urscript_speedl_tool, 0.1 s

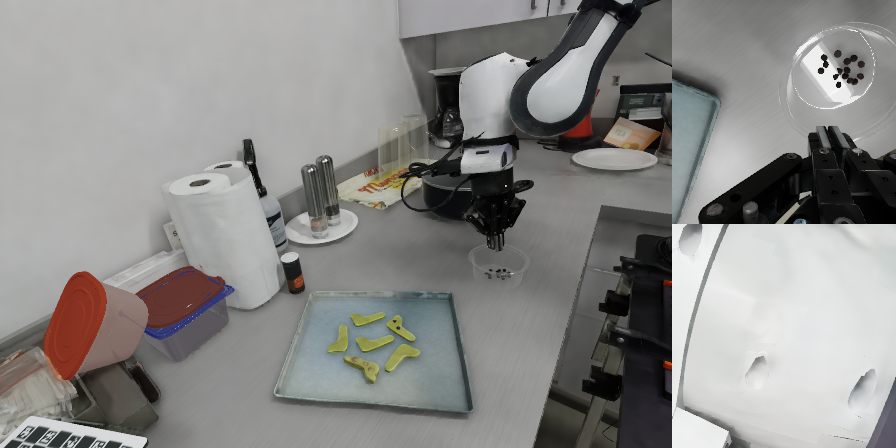R 270 385 585, 8 99 -14, 97 -4 24, 6. Camera 488, -6 45 89, 99 13 0

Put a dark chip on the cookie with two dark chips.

speedl(in_tool([-0.038, -0.146, 0.019, 0.04, 0.11, 0.26]), a=5)
rq_move(255)
